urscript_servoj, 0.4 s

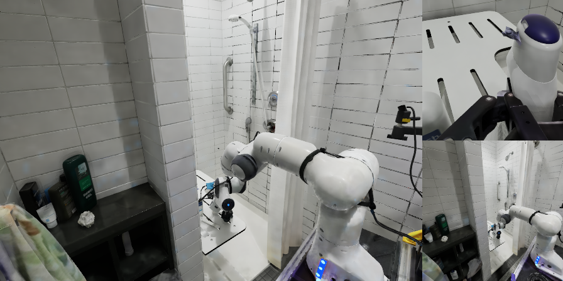R joints -3 85 -16 -65 -144 145 -4, 760 -249 -170, 78 -51 -37, -54 -84 0, 29. Camera -84 602 639, 67 -66 -34, -71 -70 -4
servoj([-0.0465, 1.4794, -0.2807, -1.1422, -2.5208, 2.5391, -0.0717])
rq_move(172)

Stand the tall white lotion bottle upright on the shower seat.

servoj([-0.0048, 1.4204, -0.2866, -1.2683, -2.5350, 2.4867, -0.0255])
rq_move(31)
